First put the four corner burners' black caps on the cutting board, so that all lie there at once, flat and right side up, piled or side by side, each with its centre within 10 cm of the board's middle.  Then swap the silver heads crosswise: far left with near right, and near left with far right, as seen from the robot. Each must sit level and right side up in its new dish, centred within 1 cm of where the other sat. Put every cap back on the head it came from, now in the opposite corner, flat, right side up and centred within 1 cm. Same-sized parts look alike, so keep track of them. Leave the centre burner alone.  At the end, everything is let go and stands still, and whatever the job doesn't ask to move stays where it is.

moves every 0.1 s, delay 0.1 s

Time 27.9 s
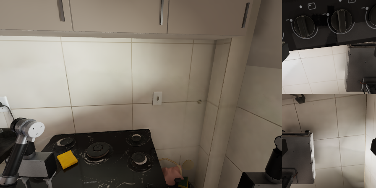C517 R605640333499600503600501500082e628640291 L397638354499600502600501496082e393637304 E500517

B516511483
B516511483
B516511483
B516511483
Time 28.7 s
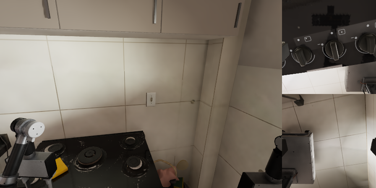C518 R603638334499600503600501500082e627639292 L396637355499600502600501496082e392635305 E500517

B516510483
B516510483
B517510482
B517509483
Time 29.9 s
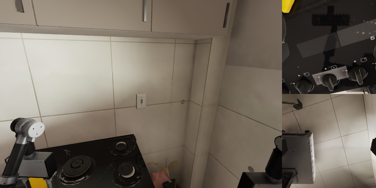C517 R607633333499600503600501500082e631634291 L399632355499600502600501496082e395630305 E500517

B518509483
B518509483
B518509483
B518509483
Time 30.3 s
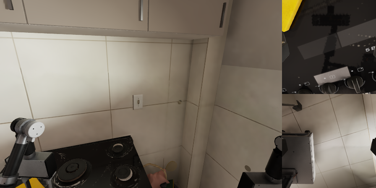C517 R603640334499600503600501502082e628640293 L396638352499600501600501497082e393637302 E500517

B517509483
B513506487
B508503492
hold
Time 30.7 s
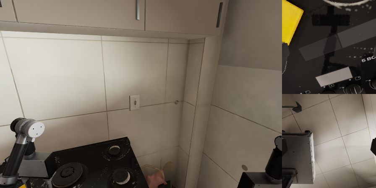C517 R605636334499600503600501501082e629637292 L397634354499600501600501496082e394633304 E500517

hold
hold
hold
E755584
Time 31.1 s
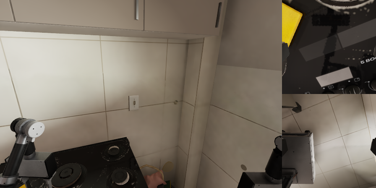C517 R605636334499600503600501501082e629637292 L397635353499600501600501497082e394633304 E505519

E755584
E713542
E642507
E572501
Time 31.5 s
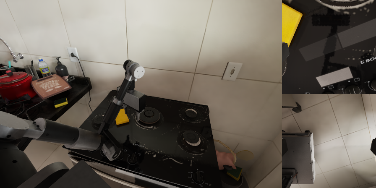C534 R649630253501600503581501442082e644630205 L493628391500600502579501438082e461627353 E537534

E519501
hold
hold
L505499500e501498501
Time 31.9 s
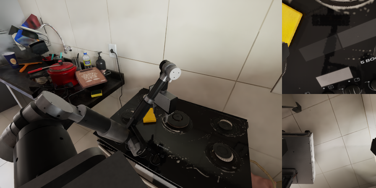C534 R640633213502600503563501423082e623634168 L526632387500600502560501420082e485630359 E551534

L518498501501500499500e506494502
L537497501502500498500e512488504
L554495499502500497500e518482506
L567494496503500497500e523476507
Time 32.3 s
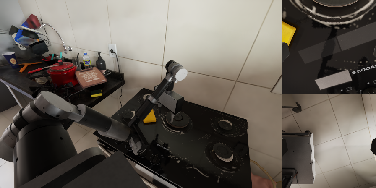C534 R640633213502600503563501423082e623634168 L537632388503600504561502421082e488627360 E551534

L576494493504500497500e527471507
L581495489504499496500e529467506
L582496486505497496500e529463506
L578498486505495496500e529459505
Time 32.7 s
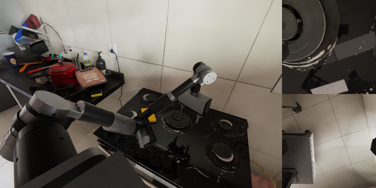C534 R640633213502600503563501423082e623634168 L570630384509599509563502422082e499615362 E551534

L573499488505494496500e528457503
L566500492506492496500e527456501
L560501496507491496500e525456499
L551500502506490495500e522458498
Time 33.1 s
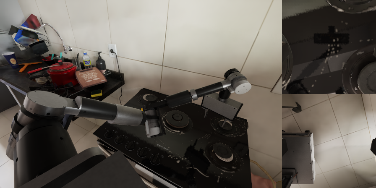C534 R640633213502600503563501423082e623634168 L597631379513598517570503428082e509600363 E551534

L542497509506490495500e518462497
L533496512506490495500e515466496
L525494513505492495500e511472497
L517495512504494496500e507480497
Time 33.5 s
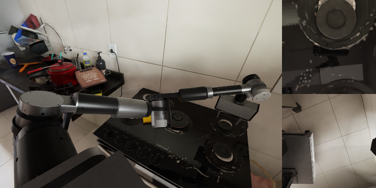C534 R640633213502600503563501423082e623634168 L617631382518594528581502441082e517584362 E551534

L510496508503496498500e505487498
L504497503e502494498
L501498501
hold
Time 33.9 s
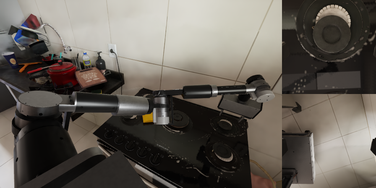C534 R640633213502600503563501423082e623634168 L621630385519593532584501445082e519579361 E551534

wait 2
L503507505501498499500
L507514510502497498500
L508523512503495498500
L509528513505493498500e508511483
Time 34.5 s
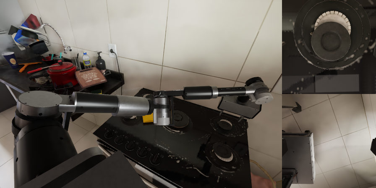C534 R640633213502600503563501423082e623634168 L623632387521592533585500447082e519579360 E551534

L505523507503496499500e505512486
L501517498
L499507499
hold
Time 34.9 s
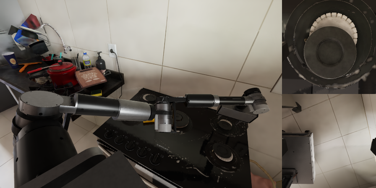C534 R640633213502600503563501423082e623634168 L625642390520590538588501452082e521583356 E551534

hold
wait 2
L500507500
L499515500
L499516500
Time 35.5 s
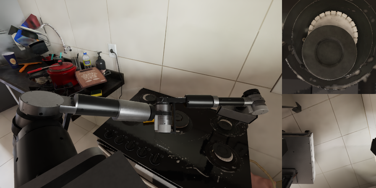C534 R640633213502600503563501423082e623634168 L625644390520590538588500452082e521584356 E551534

L500513500
L500509500
L499508500
L500504499500500500473
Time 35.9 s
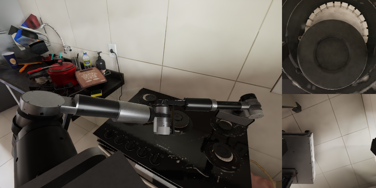C534 R640633213502600503563501423082e623634168 L625649391520590538588501452082e520587355 E551534

L500501500500500500473
L500500500500500500487
L500500500500500500487
L500499500500500500487
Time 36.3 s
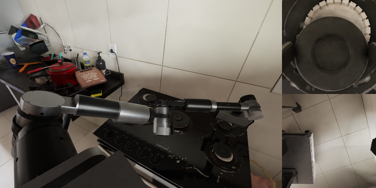C534 R640633213502600503563501423082e623634168 L625650391520590538588501452069e520587355 E551534

hold
L500495500
L500491500
L498481501
L496473502
L483472509
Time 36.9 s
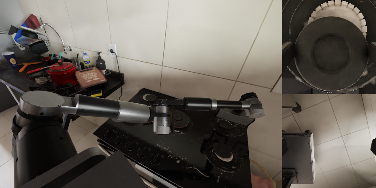C534 R640633213502600503563501423082e623634168 L624646390519590538588501452069e519587357 E551534

L470474515
L455480523
L445486527e457530535
L440491530e453530533
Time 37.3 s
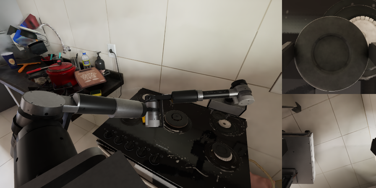C534 R640633213502600503563501423082e623634168 L610635397520590539588501452069e508591369 E551534

L439492529
L439491529
L439491529
L439490530
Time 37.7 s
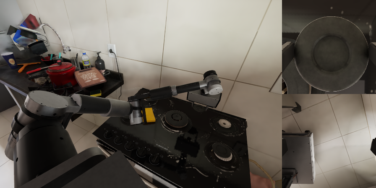C534 R640633213502600503563501423082e623634168 L585631409520590539588501452069e488601382 E551534

L438490530501499500490
L439490529
L439491528
L438490529
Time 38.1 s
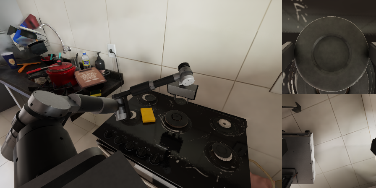C534 R640633213502600503563501423082e623634168 L559627421520590539588501453069e467603392 E551534

L438490530
L438490529501500500490
L438490529
L437490529
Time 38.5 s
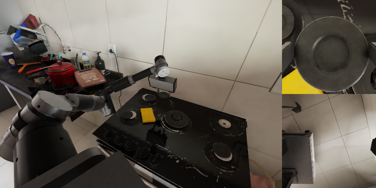C534 R640633213502600503563501423082e623634168 L534623433520590539588501452069e443603397 E551534

L438489529501499500490
L438489529
L438489528
L437490528
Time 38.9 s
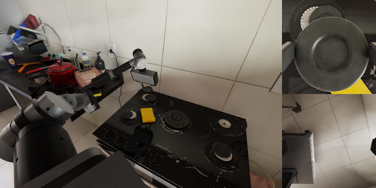C534 R640633213502600503563501423082e623634168 L508619445521589540588501452069e419599397 E551534

L437490529501499500490
L437490528
L438490528
L438491528
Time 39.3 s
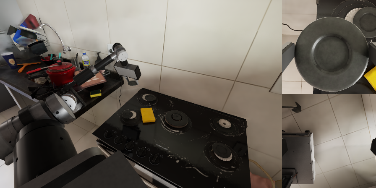C534 R640633213502600503563501423082e623634168 L483614456521589540588501452069e401596392 E551534

L438492527
L439492527
L439492528501499499490
L439493527
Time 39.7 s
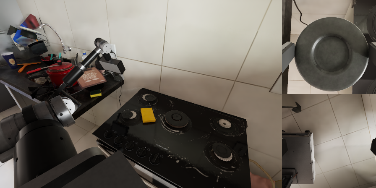C534 R640633213502600503563501423082e623634168 L457611468521589541588501452069e394599387 E551534

L440494527
L440496527
L439496527
L439498527
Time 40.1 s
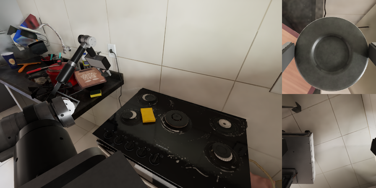C534 R640633213502600503563501423082e623634168 L432610480522589541588501452069e391598385 E551534

L440499527
L449505523
L458510519
L474517511
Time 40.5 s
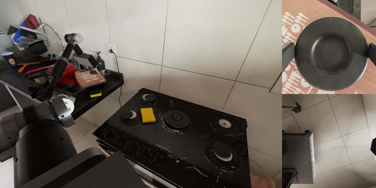C534 R640633213502600503563501423082e623634168 L408612491521589541588501452069e389594385 E551534

L488522505
L496519501
L499513500
L500509500
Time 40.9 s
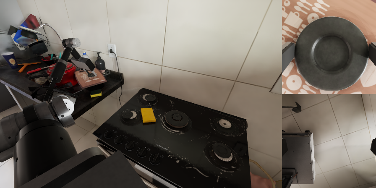C534 R640633213502600503563501423082e623634168 L403619493522589541588500453069e389596385 E551534

L500508500
L500504500501500500514
L500501500500500500514
L501501499500500500505
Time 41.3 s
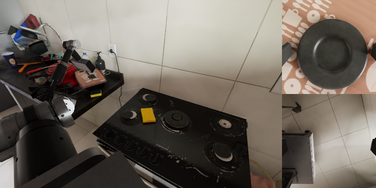C534 R640633213502600503563501423082e623634168 L403621494521588542588501453079e390598384 E551534

hold
hold
hold
hold
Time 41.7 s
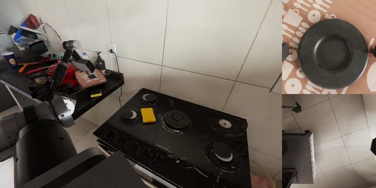C534 R640633213502600503563501423082e623634168 L403621494521588543588501453082e390598384 E551534

L500493500
L500487500
L503478497500501500500
L506471494
L518473483499504501500
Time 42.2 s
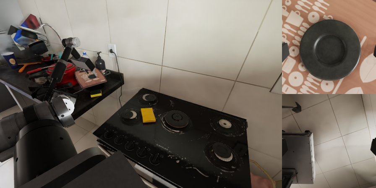C534 R640633213502600503563501423082e623634168 L404616492521589541588501452082e389596385 E551534

L529480472499507503500
L539489463498511504500
L545497456497515505500
L547502453496518506500
